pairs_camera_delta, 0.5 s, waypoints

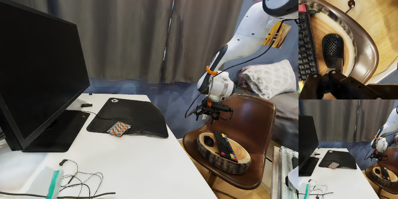R 365 154 882, -14 92 37, -94 -25 25, 88. Camera 398, 12 -92 -36

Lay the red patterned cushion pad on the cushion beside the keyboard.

position x=-171 y=-76 z=-125 rotation rx=-0.7 ry=-0.7 rz=-1.8
